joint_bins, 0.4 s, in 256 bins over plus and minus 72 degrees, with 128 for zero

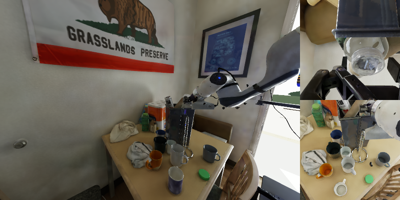R joints -53 -5 42 -128 -83 161 98, 644 -141 396, 67 -51 -55, 61 80 0, 68. Camera 255 565 571, 77 -60 -21, -61 -79 2

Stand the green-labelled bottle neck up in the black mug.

128 128 128 128 128 128 128 197
